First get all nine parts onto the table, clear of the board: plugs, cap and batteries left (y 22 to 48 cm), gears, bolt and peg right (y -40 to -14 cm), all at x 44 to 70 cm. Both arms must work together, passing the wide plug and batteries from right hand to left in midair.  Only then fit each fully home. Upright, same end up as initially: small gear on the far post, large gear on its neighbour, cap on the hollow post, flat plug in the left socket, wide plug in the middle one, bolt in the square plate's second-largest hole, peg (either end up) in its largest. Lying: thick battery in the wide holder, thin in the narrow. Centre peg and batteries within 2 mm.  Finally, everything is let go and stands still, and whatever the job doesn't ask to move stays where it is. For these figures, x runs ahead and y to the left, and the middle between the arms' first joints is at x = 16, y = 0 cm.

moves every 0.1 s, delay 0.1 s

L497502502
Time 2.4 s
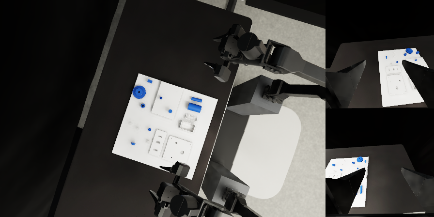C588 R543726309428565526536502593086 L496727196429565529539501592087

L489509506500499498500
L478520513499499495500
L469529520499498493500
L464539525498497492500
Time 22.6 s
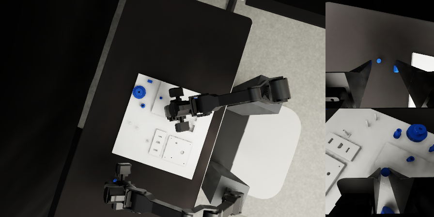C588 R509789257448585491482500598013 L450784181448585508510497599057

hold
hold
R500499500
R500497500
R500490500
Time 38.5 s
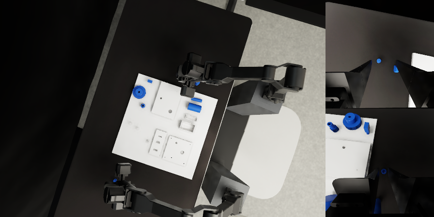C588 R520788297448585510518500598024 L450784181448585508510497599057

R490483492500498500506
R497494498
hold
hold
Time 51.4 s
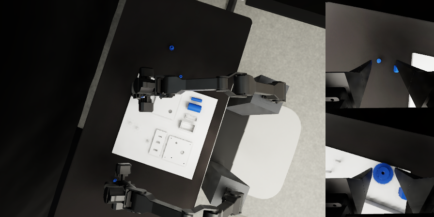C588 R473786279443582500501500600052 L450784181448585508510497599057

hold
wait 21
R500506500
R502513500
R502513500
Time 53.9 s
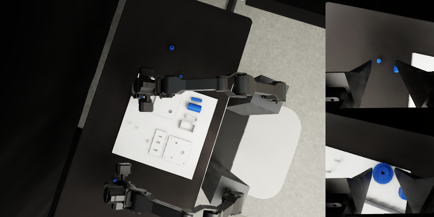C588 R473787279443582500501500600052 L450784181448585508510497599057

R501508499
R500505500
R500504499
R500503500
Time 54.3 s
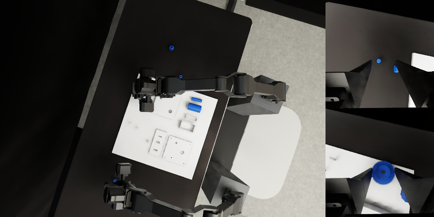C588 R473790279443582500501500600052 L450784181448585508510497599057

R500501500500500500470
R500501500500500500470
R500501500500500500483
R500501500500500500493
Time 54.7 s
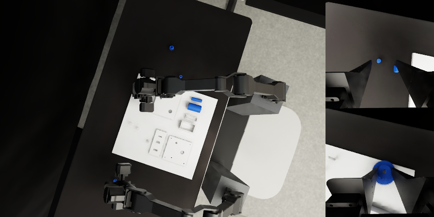C588 R473790279443582500501500600029 L450784181448585508510497599057

R500501500500500500493
R500501500500500500493
R501500500
R500497500
R500495500
R500493500
R509477508500502500490
R517462515500504500490
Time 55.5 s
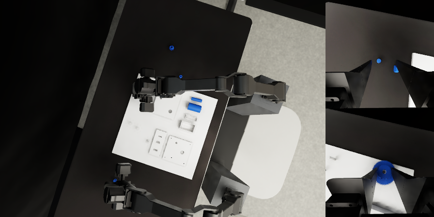C588 R474789279443582500501500600029 L450784181448585508510497599057

R522455520500505500490
R522455520500505500504
R514474511
R504490503500501501490
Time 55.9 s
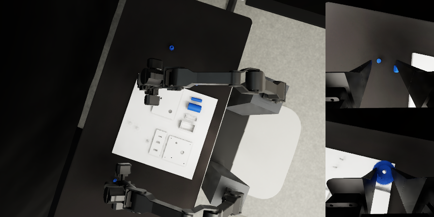C588 R481772287444582504507500600029 L450784181448585508510497599057

hold
R500500500500500500504
hold
hold
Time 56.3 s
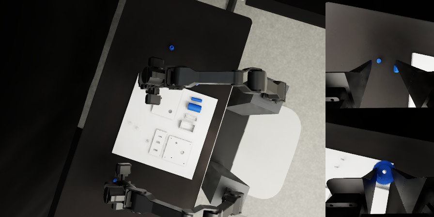C588 R482771287443582504507500600029 L450784181448585508510497599057

R500498500500500500490
hold
R500499500500500500504
hold
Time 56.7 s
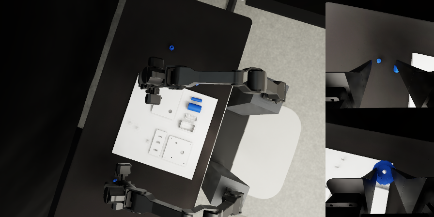C588 R482771287443582504507500600029 L450784181448585508510497599057

hold
R499499500500500501490
R502502503
R507508511500502500504
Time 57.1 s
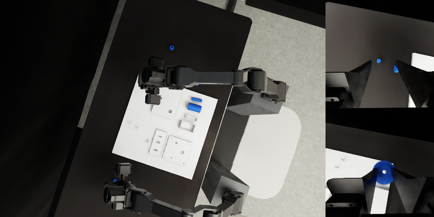C588 R482771287443582504507500600029 L450784181448585508510497599057

R515515523500505500500
R523521532500507500500
R531526535500507500490
R536527535500508500490
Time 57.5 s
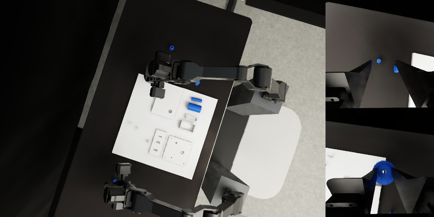C588 R489777297444582509515500599029 L450784181448585508510497599057

R539526532500508500504
R537523526500507500500
R531519519500505500500
R520511511500503500490
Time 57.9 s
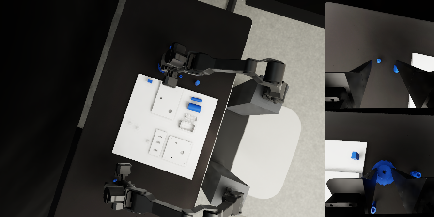C588 R504787309445582515525500597029 L450784181448585508510497599057

R508504505
R502500500500500500504
hold
hold
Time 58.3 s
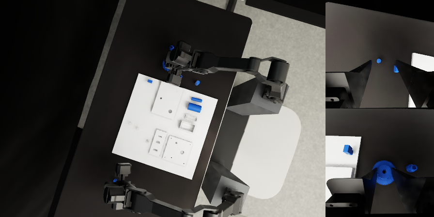C588 R507789311445582516527500596029 L450784181448585508510497599057

R500501500500500500490
hold
R500500500500500500504
hold
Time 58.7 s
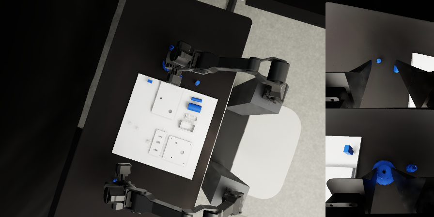C588 R507789311445582516527500596029 L450784181448585508510497599057

hold
R500500500500500500490
hold
R500500500500500500504
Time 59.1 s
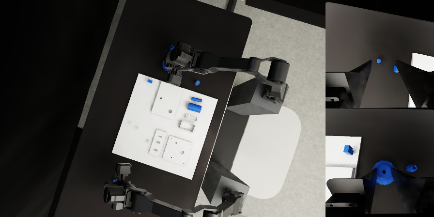C588 R507789311445582516527500596029 L450784181448585508510497599057

hold
hold
R500500500500500500490
hold
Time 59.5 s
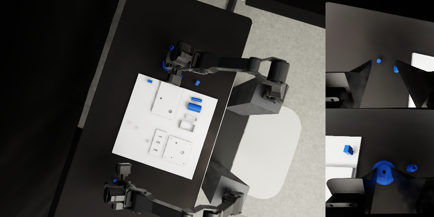C588 R507789311445582516527500596029 L450784181448585508510497599057

R500504500500500500504
R501509499
R501510499
R500507500500500500490
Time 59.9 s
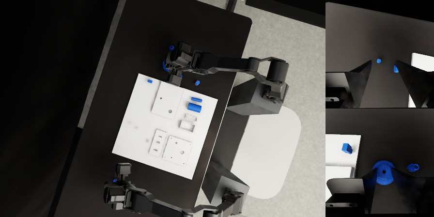C588 R508791310445582516527500596029 L450784181448585508510497599057

R499503500
R500502500500500500504
R501501500500500500514
R500501500500500500514
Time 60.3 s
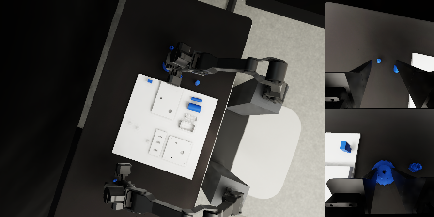C588 R507792310445582516527500596031 L450784181448585508510497599057

R500501500500500500509
hold
hold
hold
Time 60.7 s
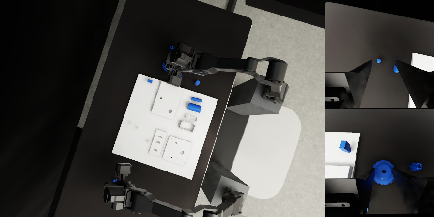C588 R507792310445582516527500596040 L450784181448585508510497599057

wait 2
R500494500
R500487500
R505480494
R509477487
R507486489
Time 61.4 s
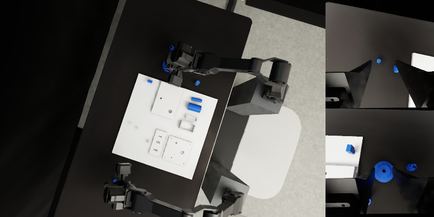C588 R508786309445582515526500596040 L450784181448585508510497599057

R503496496
hold
hold
hold
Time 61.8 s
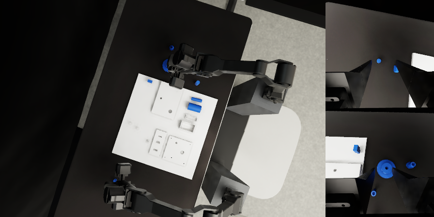C588 R510784307445582515527500596040 L450784181448585508510497599057

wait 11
R502499493
R507499473499500499500
R515498450499501498500
R526497434
R537498427499501499500
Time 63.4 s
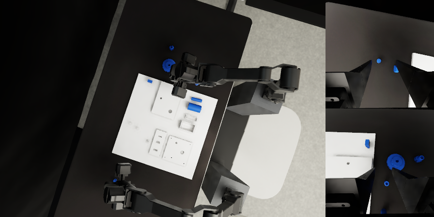C588 R514783293446583515527500596040 L450784181448585508510497599057

R544498430
R547498439
R545500453500501502500
R537501468
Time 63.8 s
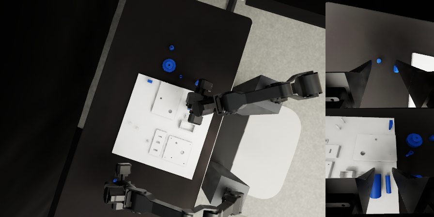C588 R532782267446583516527500596040 L450784181448585508510497599057

R523501481
R509500493
hold
hold
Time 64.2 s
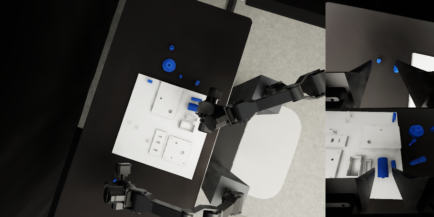C588 R540782261445582516528500596040 L450784181448585508510497599057

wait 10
R500505500501500501500
R500512500
R500515500500499500500
R500514500
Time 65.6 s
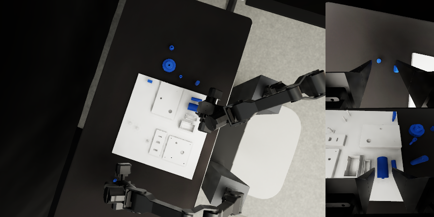C588 R540785261444581517528499596040 L450784181448585508510497599057

R500513500
R500511499500499500500
R499508499
R499506499
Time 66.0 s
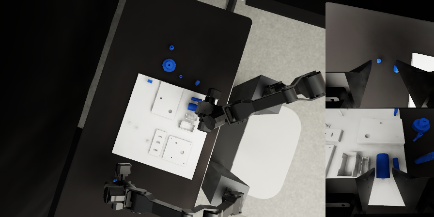C588 R540789261444581516527499596040 L450784181448585508510497599057

R500504500
R500502500
R500501499500500500482
R500500499500500500482
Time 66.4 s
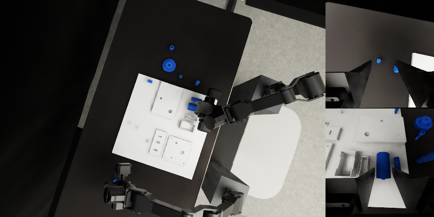C588 R540791261444581516527499596036 L450784181448585508510497599057

R500500500500500500491
R499500500500500501493
R500500500500500500493
R500500500500500500493
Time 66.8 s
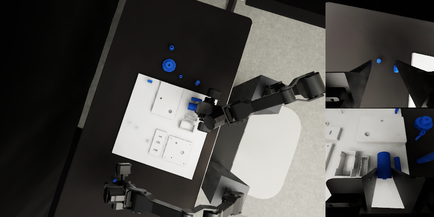C588 R540791261444581516527499596030 L450784181448585508510497599057

R500498500
R500497500
R500495500
R500494500
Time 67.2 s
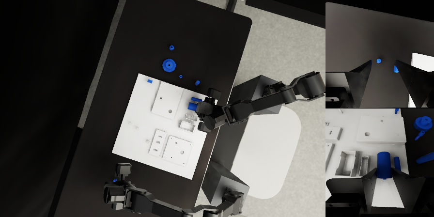C588 R540790261444581516527499596030 L450784181448585508510497599057

R493485495501498503490
R487477490503496505490
R489483492502497504490
R496494498501499501504
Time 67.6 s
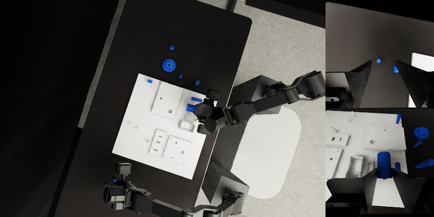C588 R537785259440578516524498597029 L450784181448585508510497599057

hold
hold
hold
hold
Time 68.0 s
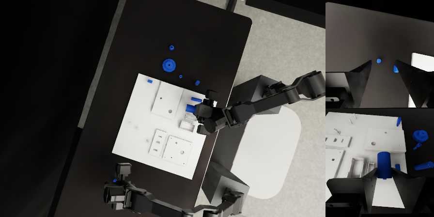C588 R537784259440578516523498597029 L450784181448585508510497599057

L502497503
L507489511503498498500
L514476524507495497500
L521465534510493496500
L529459540512492496500
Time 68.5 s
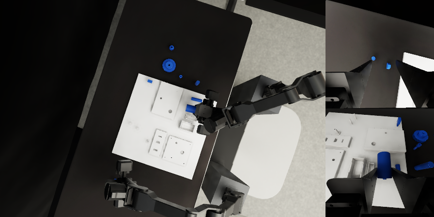C588 R537784259440578516523498597029 L453777187450586510506491599057

L536455542514491495500
L542454540514491494500
L545454536513491493500
L545459531511492493500
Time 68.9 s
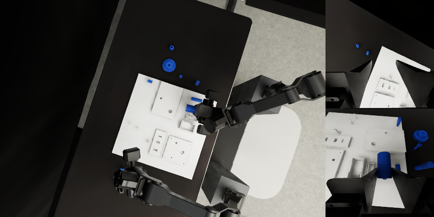C588 R537784259440578516523498597029 L467759204454587519492474596057

L541466524510492493500
L533474516508494495500
L521485509504496497500
L508494503
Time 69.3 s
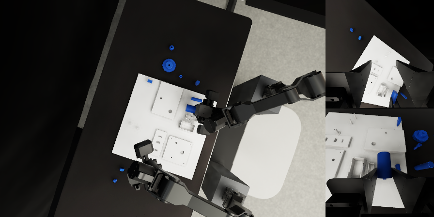C588 R537784259440578516523498597029 L482746213458587525480464591057

hold
hold
hold
hold
